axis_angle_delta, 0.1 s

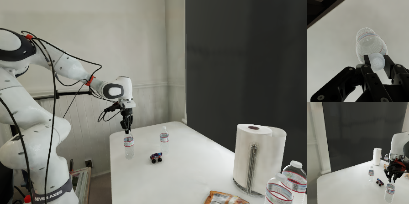R 347 204 202, -3 1 -100, 60 80 -1, 28. Camera 228 -561 533, 37 91 -19, 92 -38 -5

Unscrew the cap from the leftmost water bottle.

position: -0.1 -0.8 -0.3; rotation: -0.52 -0.80 0.31 1.6; gripper: 0.0
